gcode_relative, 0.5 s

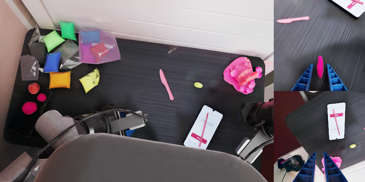R 270 -292 132, 2 4 -100, 44 90 4, 16. L 229 21 14, 29 -50 -81, -90 -44 -5, 33. Camera 140 -14 941, 20 3 -98, 16 -99 0

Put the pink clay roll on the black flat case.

T1 G91 G1 X0.0 Y0.0 Z0.0 A0.0 B0.0 C0.0 S17.8
T2 G91 G1 X0.3 Y0.2 Z0.2 A0.0 B-0.3 C0.0 S0.0
